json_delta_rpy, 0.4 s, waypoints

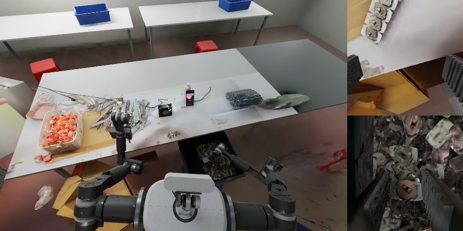R 500 -233 -226, 22 9 -97, 39 -92 0, 30. L 485 429 86, -2 -1 -100, -1 -100 1, 80. Camera -119 50 1163, 63 2 -78, 5 -100 2

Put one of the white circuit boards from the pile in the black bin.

{"right": {"position": {"x": 0.6, "y": 0.4, "z": 0.5}, "rotation": {"roll": 0.2, "pitch": 0.1, "yaw": 0.0}, "grip": 0.54}, "left": {"position": {"x": 0.0, "y": 0.2, "z": 0.0}}}
